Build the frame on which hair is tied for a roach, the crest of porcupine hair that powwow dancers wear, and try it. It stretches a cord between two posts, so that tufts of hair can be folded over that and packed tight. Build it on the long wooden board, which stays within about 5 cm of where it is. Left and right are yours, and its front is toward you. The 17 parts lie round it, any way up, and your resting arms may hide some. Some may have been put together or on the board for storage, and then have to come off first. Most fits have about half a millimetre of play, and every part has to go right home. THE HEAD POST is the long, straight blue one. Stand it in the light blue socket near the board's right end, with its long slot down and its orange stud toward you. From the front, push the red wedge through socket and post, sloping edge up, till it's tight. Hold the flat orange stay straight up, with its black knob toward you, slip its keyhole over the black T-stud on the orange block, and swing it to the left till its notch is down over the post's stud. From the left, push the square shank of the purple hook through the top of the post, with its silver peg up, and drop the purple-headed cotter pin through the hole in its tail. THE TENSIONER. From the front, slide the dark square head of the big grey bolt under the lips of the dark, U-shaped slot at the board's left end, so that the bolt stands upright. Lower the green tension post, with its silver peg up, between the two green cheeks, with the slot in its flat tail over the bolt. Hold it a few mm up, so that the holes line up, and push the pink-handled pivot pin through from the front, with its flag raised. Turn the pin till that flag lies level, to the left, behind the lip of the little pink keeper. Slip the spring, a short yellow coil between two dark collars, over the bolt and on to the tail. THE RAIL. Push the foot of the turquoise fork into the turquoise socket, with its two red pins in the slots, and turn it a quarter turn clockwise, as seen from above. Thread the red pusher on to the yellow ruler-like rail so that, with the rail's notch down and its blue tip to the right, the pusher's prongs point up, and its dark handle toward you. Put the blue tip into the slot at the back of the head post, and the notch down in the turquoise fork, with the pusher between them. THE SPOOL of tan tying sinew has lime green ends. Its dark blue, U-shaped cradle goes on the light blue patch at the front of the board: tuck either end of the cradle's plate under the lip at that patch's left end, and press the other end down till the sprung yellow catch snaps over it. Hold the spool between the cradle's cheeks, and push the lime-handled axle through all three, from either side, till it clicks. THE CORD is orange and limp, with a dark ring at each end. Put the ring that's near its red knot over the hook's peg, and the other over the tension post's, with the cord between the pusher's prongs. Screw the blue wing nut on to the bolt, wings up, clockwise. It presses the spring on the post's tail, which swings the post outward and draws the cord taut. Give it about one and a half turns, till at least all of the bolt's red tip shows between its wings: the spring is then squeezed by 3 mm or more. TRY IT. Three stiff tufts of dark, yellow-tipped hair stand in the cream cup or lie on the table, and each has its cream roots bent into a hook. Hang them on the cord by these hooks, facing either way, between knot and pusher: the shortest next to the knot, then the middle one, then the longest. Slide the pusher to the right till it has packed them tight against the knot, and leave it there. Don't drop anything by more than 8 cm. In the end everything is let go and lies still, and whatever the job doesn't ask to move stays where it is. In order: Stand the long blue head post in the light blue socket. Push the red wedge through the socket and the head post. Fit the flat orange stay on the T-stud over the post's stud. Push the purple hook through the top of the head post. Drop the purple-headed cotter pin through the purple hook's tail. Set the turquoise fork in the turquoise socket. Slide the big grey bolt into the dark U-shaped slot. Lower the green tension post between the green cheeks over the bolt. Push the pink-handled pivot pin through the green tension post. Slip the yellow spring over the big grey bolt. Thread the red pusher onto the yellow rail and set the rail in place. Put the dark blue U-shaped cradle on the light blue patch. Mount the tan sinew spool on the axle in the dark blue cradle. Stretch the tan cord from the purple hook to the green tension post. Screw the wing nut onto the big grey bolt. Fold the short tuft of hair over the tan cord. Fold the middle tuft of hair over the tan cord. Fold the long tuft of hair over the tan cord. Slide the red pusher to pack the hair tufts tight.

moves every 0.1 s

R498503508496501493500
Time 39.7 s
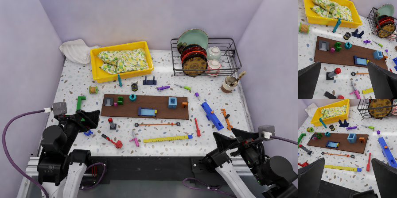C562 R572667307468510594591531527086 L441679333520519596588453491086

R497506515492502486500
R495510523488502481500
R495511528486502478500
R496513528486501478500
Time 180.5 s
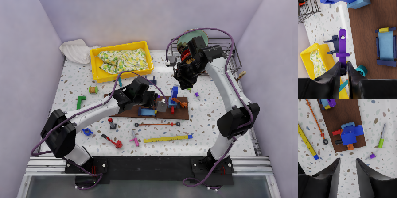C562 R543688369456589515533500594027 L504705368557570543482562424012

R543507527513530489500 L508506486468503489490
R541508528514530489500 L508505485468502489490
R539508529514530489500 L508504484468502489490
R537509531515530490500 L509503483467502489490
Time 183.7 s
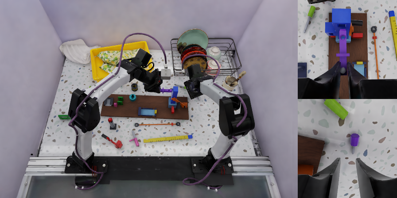C562 R571732381516588545591469529027 L518702372577564496496498400012

R505498502503503498500
R502498501
R500497501
R499497501
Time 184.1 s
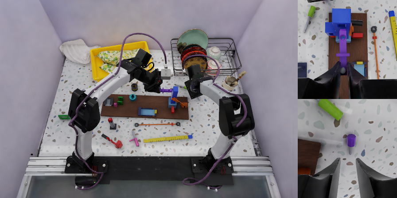C562 R572732382518587546591467526027 L518702372577564496496498400012

R499498500
R499498500
R499498500
R499498500
R499498500
R499498500
R499498500
R499498500 L500499501
R499498500 L501499501502500501490
R499498500 L502497502
R499498500 L504496503503501501490
R499498500 L504496502
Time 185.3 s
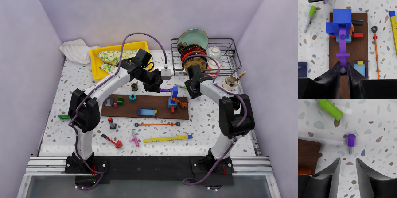C562 R572732382518587546591467526027 L518701372577564496496499400012

L504497502
L502501501
L501503501
L501502502
L501502502
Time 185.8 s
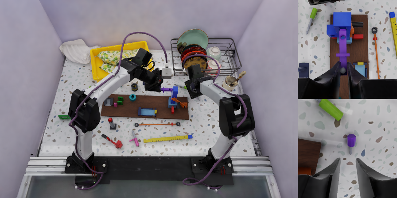C562 R571731382518587546591468526027 L518700372577564497496500400012

L501503501
L501504501
L500506500
L500505500
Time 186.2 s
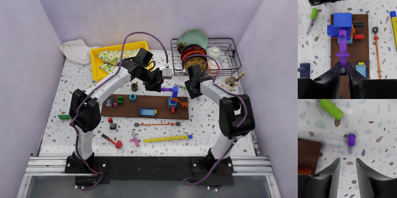C562 R571731382518587546591468526027 L519701372576565497495500400012

L500502500
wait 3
L502499500
L503499500
L505499500
L506499500
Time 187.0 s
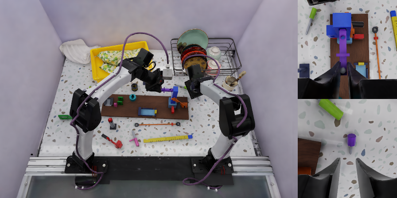C562 R571731382518587546591468526027 L519701372576565496495501400012

L505500501
L503500501
L502500501
L502500501
L502499501
L502499501
hold
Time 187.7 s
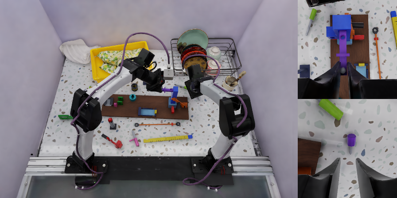C562 R571731382518587546591468526027 L520701372576565496494501400012

hold
hold
hold
L503500501
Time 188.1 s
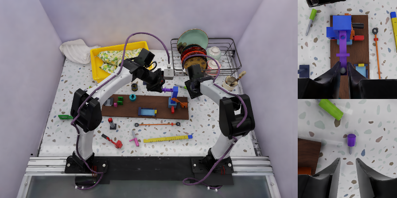C562 R571731382518587546591468526027 L520701372576565497495500400012

L505500500500499501490
L508500500
L510499500
L510500500
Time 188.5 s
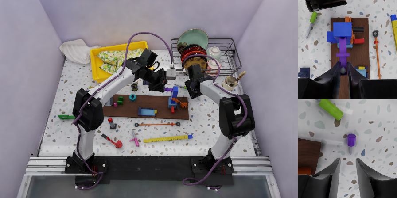C562 R571731382518587546591468526027 L523701372576565497495501400012

L510500500
L509500500
L509500500
L508500500
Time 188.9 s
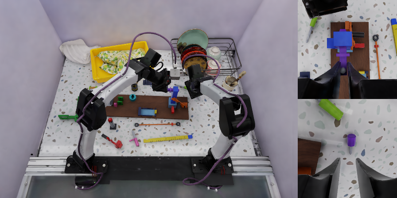C562 R571731382518587546591468526027 L527701372576565497495501400012

L508500500
L506500500
L506500500
L505500500500500500490
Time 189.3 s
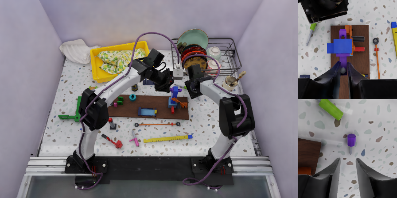C562 R571731382518587546591468526027 L530701372576565497495501400012

L505500500
L504500500
L504500500
L504500500
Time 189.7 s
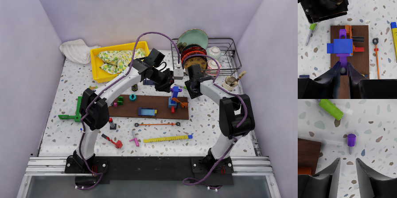C562 R571731382518587546591468526027 L530701372575565497496500400012

L504500500
L504500500
L503500500
L503500501
L503500500
L503500500
L503500501
L503500501
L503500501
L503500500
L503500500
L503500501500501499525
L503500501500501499525
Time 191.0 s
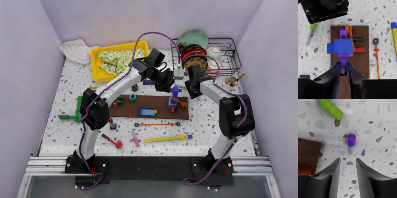C562 R571731382518587546591468526027 L532701372576565497495501400023

L502500500500501500522
L493500498
L488497499498499502500
L488497499498499502500
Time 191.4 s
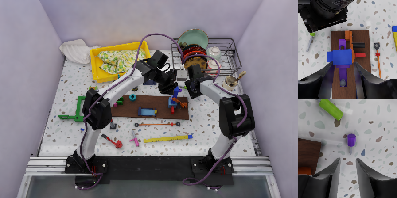C562 R571731382518587546591468526027 L534702371576564496493502400036

L489498499498499502500
L481494497497499502500
L476489495498500502500
L479487494
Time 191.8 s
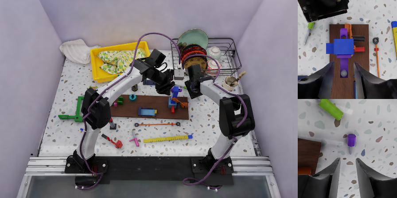C562 R571731382518587546591468526027 L530703372574567496496498400036

L476474496501500499500
L473465498503501498500
L478471497502501498500
L486478497503502498500
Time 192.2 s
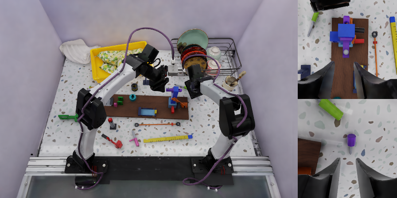C562 R571731382518587546591468526027 L522697373574567497498498400036

L496485495502502498500
L501489493502503498500
L502489493502503498500
L502489494503503498500
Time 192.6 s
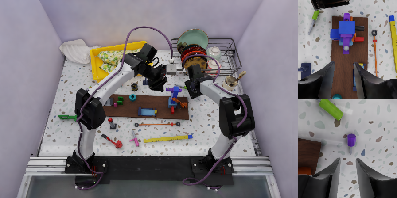C562 R571731382518587546591468526027 L521696373574567497498498400036

L502489495503503498500
L501490497502502498500
L501494498
L501498499
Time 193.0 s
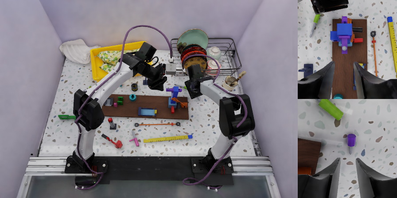C562 R571731382518587546591468526027 L521693372575566497496500400036

hold
L501502500
L501502501
L501502501
L501502501
L501503500
L501503500
L500503500
L500503500
R503506508501502500500 L500503500
R506510515502503500500 L500503500
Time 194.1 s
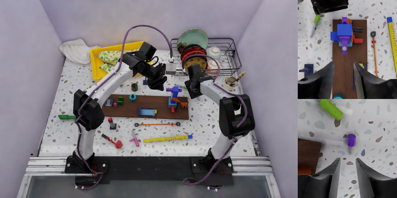C562 R571731382518587546591468526027 L521693372576565497496500400036

R507512519503504500500 L500503500
R508517518502504499500 L500503500
R510518515501504499500 L500503500
R510517513501504499500 L500503500
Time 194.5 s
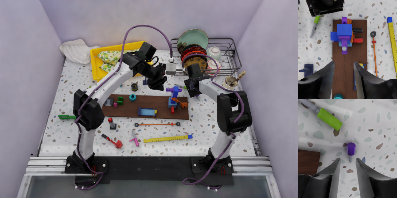C562 R571734386518586547591468525027 L521693372576565497496500400036

R509513512501503499500 L500503500
R509512509501503499500 L500503500
R508512507 L500503501
R509514506499502499500 L500503501
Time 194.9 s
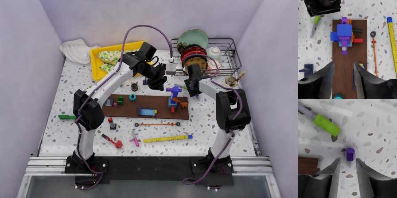C562 R572736388518586547592468523027 L521693372576565497496500400036

R509516505498502499500 L500503501
R509516504498502499500 L500503501
R507512503 L500503500
R506509503 L500502501
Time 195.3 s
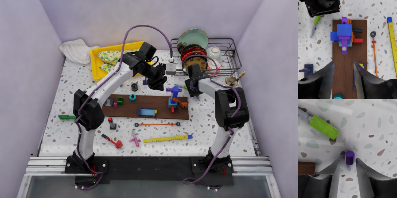C562 R573739388519587546592468523027 L521693372576565497496500400036

R505507503 L500503500
R505507502 L500503501
R506507502 L500502500
R506507502 L500502500
R505507501 L500503500
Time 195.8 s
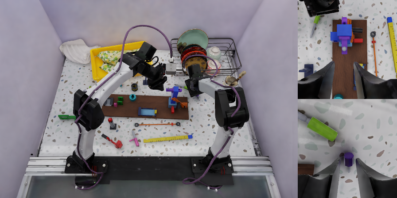C562 R574739389519587546592468522027 L521693372576565497496500400036

R503505500 L500502501
R502503500 L500502500
R502503499 L500502500
R501503498
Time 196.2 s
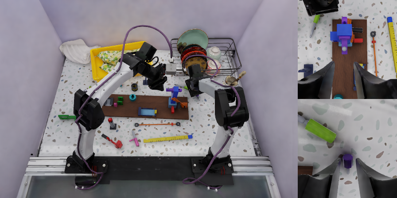C562 R574740389520586546592467522027 L521693372575566497496500400036

R501503498
R501503498
R501503498
R501503498
R501503498
R501503498
R501503498
R501503498499500499478
R501503498499500499478
R501502498499500499485
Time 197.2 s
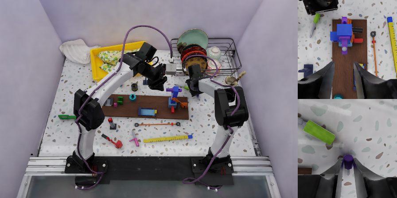C562 R575740390520586547592467522017 L521693372575566497496500400036

R500501497499500500489
R500501497499500500489
R500501497499500500489
R500501497
R500501497
R500501497
R500501497
R500501497
R500501497
R500501497
R500501497
R500501497
R500501497
R500501497
R500501497
R500501497
R500494497 L485501504500498503500
R500486497499500501490 L471502508500497505500
R500479496 L457503512499496508500
R500479497 L459501510500497507500
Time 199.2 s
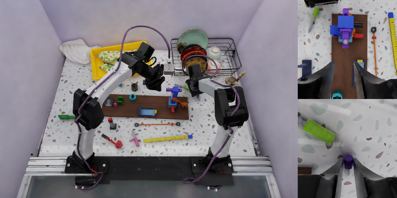C562 R575740389521587545592467522017 L517695374573568497498497400036

R495472502503499505490 L456501514500496507500
R490466509508498509490 L458500516501496506500
R485461515512496512490 L456501518501495507500
R481454519516494514490 L452502523501494507505
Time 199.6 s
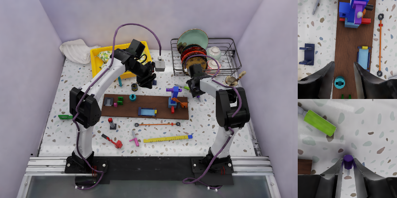C562 R574738387517588543593471523017 L505698379569572500504496400036

R479451519519493515490 L452503525501494508505
R478450520520491516490 L454503526501495507500
R479450520521490516490 L455503528502496507500
R480448521522489516490 L455506528501497507500
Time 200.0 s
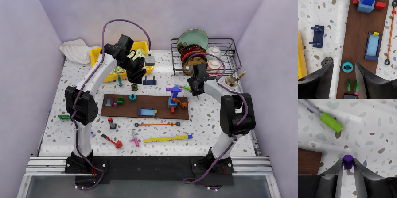C562 R571732387505586551594479526017 L492698387565576506512497401040

R480448520523488515490 L454508526501497508500
R480447519524488515490 L453507524501498508506
R480446518525487515490 L452505522501498508506
R480445517525487514490 L451504521501498508505
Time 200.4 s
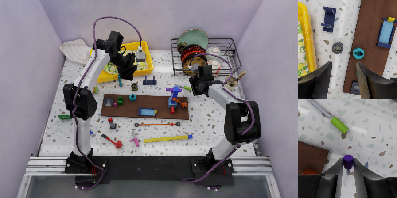C562 R569727386492580560594486530017 L480700395560579510517499401046

R483450518522489511490 L463503514501499506500
R483449518522489511490 L463506512501499507500
R483448516523489511490 L462507513501499507500
R483446512524488512490 L457508517502499507500
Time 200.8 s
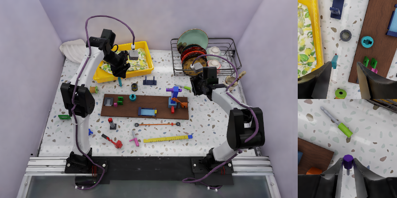C562 R567722386482573566593491535017 L470701399556582512519502402046

R485448513522490510490 L462507516501499506500
R483443514524489511490 L465518511498498507500
R482441512526488511490 L471527507496498507500
R483444509525488511490 L475529504495499506500
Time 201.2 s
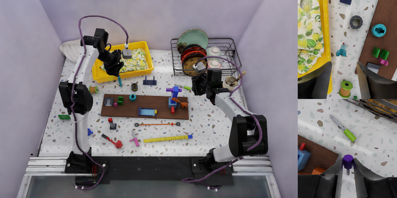C562 R565717385473564572592495540017 L461704404552584514523503403046

R481436506528487513490 L482525502495500505500
R478428506531485514490 L485519502496500504500
R476424502532484516490 L490513500497500503500
R474419499533484518490 L492508499
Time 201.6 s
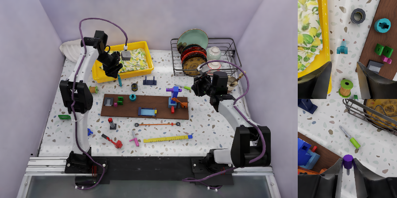C562 R562710384462551577589497546017 L459708404550586513523501403046

R478429502528487514490 L493507499
R477429499527487516490 L493507499
R476428495527486517490 L494506499
R474425489528484519490 L494506499
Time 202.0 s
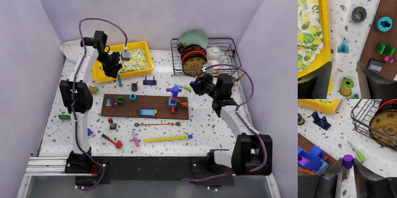C562 R558700383450532581585500552017 L458709404549586513523501403046

R478431491525487515490 L496505498
R476427489526486516490 L498501498
R474427486525485517490 L500498498
R472427481526483519490 L501497499
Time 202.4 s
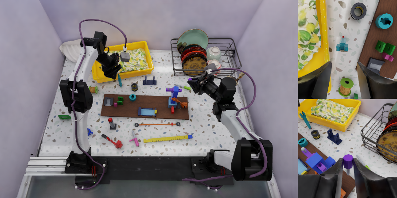C562 R553690380440513579580504560017 L457711404548587511523499403046

R470429479526481518490 L501497500
R469433477527480518490 L501497500
R471446477526481514490 L502497501
R473462479523483511490 L501497501
